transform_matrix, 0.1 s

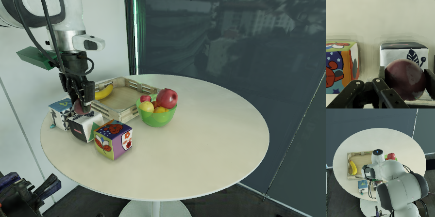R 415 59 119, -2 0 -100, 3 100 0, 56. Camera 156 -412 387, 73 48 -49, 56 -83 3
matrix: -0.999 0.029 -0.024 0.415 0.029 1.000 0.003 0.059 0.024 0.002 -1.000 0.119; gripper: 0.056

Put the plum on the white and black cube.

matrix: -0.998 0.058 -0.007 0.424 0.058 0.998 -0.001 0.066 0.007 -0.001 -1.000 0.107; gripper: 0.016
